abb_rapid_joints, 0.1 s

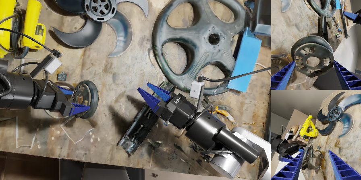R joints -7 -76 50 -120 -50 -14 -40, 323 -130 209, 64 70 -31, 25 -57 -78, 63. L joints -22 42 -25 -96 91 72 99, 290 61 151, -8 -78 -62, -46 -52 72, 94. Camera 297 3 861, 3 -16 -99, -1 -99 16
T_ROB_R: MoveAbsJ [-7.0,-75.7,50.5,-119.7,-50.5,-14.2,-40.2], vmax, fine, tool0;
T_ROB_R: g_MoveTo 63.0;
T_ROB_L: MoveAbsJ [-22.1,41.9,-24.6,-95.9,91.0,72.2,98.8], vmax, fine, tool0;
T_ROB_L: g_MoveTo 94.0;

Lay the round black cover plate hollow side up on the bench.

T_ROB_R: MoveAbsJ [-22.5,-78.3,66.4,-114.6,-43.3,-23.7,-22.0], vmax, fine, tool0;
T_ROB_R: g_MoveTo 54.7;
T_ROB_L: MoveAbsJ [-22.0,38.3,-21.5,-87.1,99.1,73.6,107.0], vmax, fine, tool0;
T_ROB_L: g_MoveTo 53.1;
